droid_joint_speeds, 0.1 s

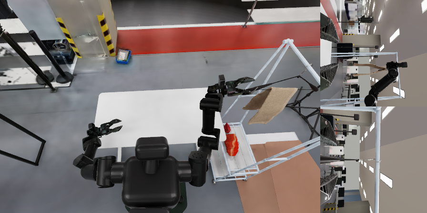R joints -45 -23 -3 -106 4 54 -71, 464 -613 638, -1 -94 33, -100 2 3, 54. L joints -17 43 -28 -54 70 -33 -94, 414 256 225, 22 -94 26, -97 -23 0, 40. Camera -141 -40 1411, 51 -1 -86, -2 -100 0

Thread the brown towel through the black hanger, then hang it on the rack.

[0.03, 0.04, 0.02, -0.05, 0.02, 0.02, -0.04, 0.43, 0.00, 0.00, 0.00, 0.00, 0.00, 0.00, 0.00, 0.58]
